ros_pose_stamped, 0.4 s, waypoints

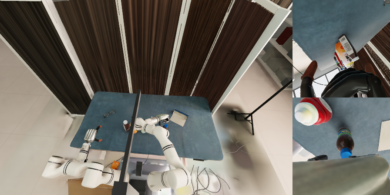R 452 -195 190, -18 -21 -96, 77 -64 0, 61, tips -4 94 125, -14 141 139, -22 88 97, -31 92 71, -55 89 70. L 340 373 167, 41 -71 -57, 88 15 46, 100, tips 28 65 139, 35 157 145, 43 80 90, 57 86 78, 70 89 63. Camera -99 -56 1264, 62 3 -78, 6 -100 0
right_pose: {position: {x: 0.4518, y: -0.1953, z: 0.1901}, orientation: {x: 0.895, y: 0.423, z: -0.126, w: 0.058}}
right_gripper: {position: 0.0605}
right_thumb: {thumb_x: -0.0043, thumb_y: 0.0936, thumb_z: 0.1247}
right_index: {index_x: -0.0136, index_y: 0.1415, index_z: 0.1390}
right_middle: {middle_x: -0.0223, middle_y: 0.0881, middle_z: 0.0974}
right_ring: {ring_x: -0.0307, ring_y: 0.0919, ring_z: 0.0713}
right_little: {little_x: -0.0546, little_y: 0.0887, little_z: 0.0704}
left_pose: {position: {x: 0.3400, y: 0.3734, z: 0.1673}, orientation: {x: 0.645, y: 0.607, z: -0.105, w: 0.453}}
left_gripper: {position: 0.0999}
left_thumb: {thumb_x: 0.0281, thumb_y: 0.0653, thumb_z: 0.1393}
left_index: {index_x: 0.0355, index_y: 0.1571, index_z: 0.1448}
left_middle: {middle_x: 0.0432, middle_y: 0.0802, middle_z: 0.0898}
left_ring: {ring_x: 0.0574, ring_y: 0.0856, ring_z: 0.0783}
left_little: {little_x: 0.0695, little_y: 0.0891, little_z: 0.0627}

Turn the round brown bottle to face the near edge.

right_pose: {position: {x: 0.4532, y: -0.2151, z: 0.1860}, orientation: {x: 0.893, y: 0.421, z: -0.144, w: 0.067}}
right_gripper: {position: 0.0664}
right_thumb: {thumb_x: -0.0042, thumb_y: 0.0937, thumb_z: 0.1246}
right_index: {index_x: -0.0136, index_y: 0.1413, index_z: 0.1390}
left_gripper: {position: 0.1000}
left_index: {index_x: 0.0355, index_y: 0.1572, index_z: 0.1448}
